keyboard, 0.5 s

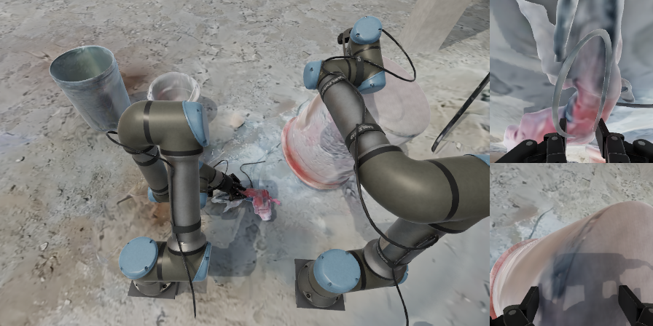R 413 626 848, 26 82 51, 95 -31 2, 88. L 16 1098 587, 66 75 4, -7 1 100, 35. Camera 1195, 2 82 57, 100 -2 0

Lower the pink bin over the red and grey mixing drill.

R> d17 r5 w2 j2 L> x35
